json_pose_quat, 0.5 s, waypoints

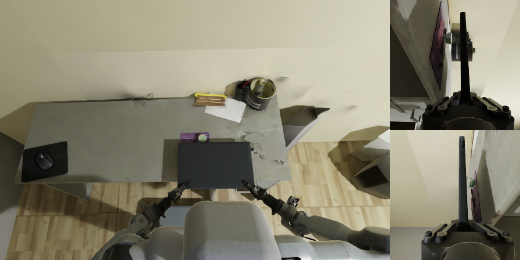R 306 -197 71, 59 81 0, 1 -1 -100, 15. L 302 53 68, 68 -73 0, 0 1 100, 14. Camera 47 17 1242, 41 1 -91, 1 -100 -1
{"right": {"position": [0.306, -0.197, 0.071], "rotation": [0.671, -0.673, 0.217, -0.224], "gripper": 0.015}, "left": {"position": [0.302, 0.053, 0.068], "rotation": [0.659, 0.657, 0.261, 0.257], "gripper": 0.014}}

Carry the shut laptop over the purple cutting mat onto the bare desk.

{"right": {"position": [0.309, -0.373, 0.058], "rotation": [0.667, -0.669, 0.235, -0.231], "gripper": 0.000}, "left": {"position": [0.311, -0.122, 0.057], "rotation": [0.662, 0.662, 0.247, 0.248], "gripper": 0.000}}
